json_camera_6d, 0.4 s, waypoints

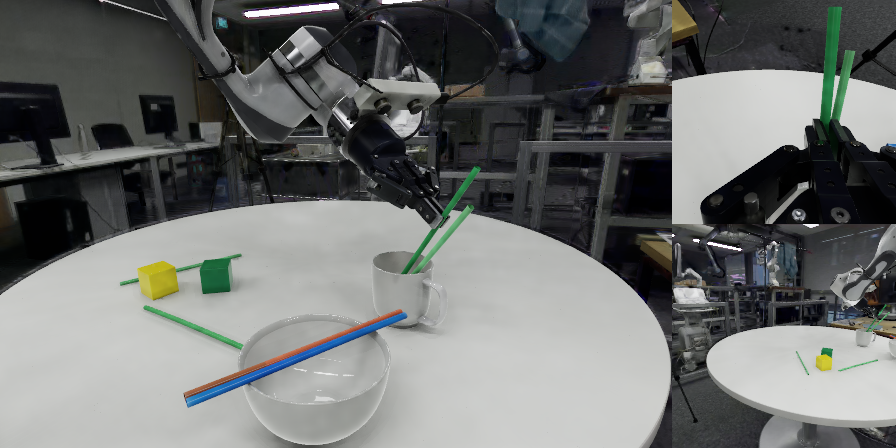R 132 -10 510, 51 72 -48, -79 17 -59, 7. Camera 317, -2 -96 -28
{"arm": {"position": [0.132, -0.010, 0.510], "rotation": [0.341, -0.676, -0.653, -0.793, 0.166, -0.587], "gripper": 0.007}}

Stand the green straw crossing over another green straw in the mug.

{"arm": {"position": [0.142, 0.005, 0.527], "rotation": [0.320, -0.686, -0.653, -0.783, 0.197, -0.590], "gripper": 0.008}}
